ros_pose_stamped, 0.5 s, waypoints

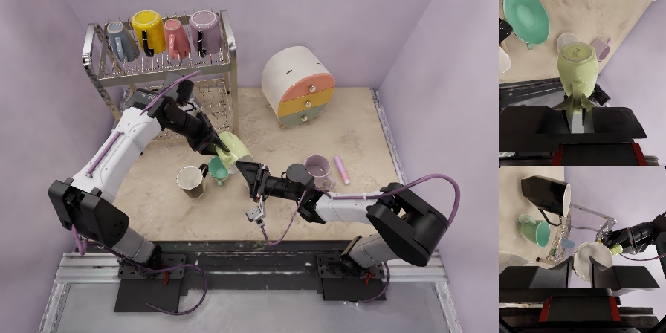R 252 34 187, 26 96 -13, -19 18 96, 34. L 276 82 254, 13 -58 -80, 42 -70 58, 14. Camera -114 10 858, 49 -1 -87, 0 -100 1
right_pose: {position: {x: 0.2523, y: 0.0339, z: 0.1866}, orientation: {x: 0.010, y: 0.750, z: 0.641, w: 0.162}}
right_gripper: {position: 0.0336}
left_pose: {position: {x: 0.2758, y: 0.0825, z: 0.2541}, orientation: {x: 0.921, y: 0.228, z: -0.006, w: 0.316}}
left_gripper: {position: 0.0141}

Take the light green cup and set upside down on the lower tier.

right_pose: {position: {x: 0.2099, y: 0.0062, z: 0.1768}, orientation: {x: 0.025, y: 0.759, z: 0.631, w: 0.157}}
right_gripper: {position: 0.0341}
left_pose: {position: {x: 0.2960, y: 0.0966, z: 0.2604}, orientation: {x: 0.920, y: 0.226, z: -0.007, w: 0.320}}
left_gripper: {position: 0.0000}
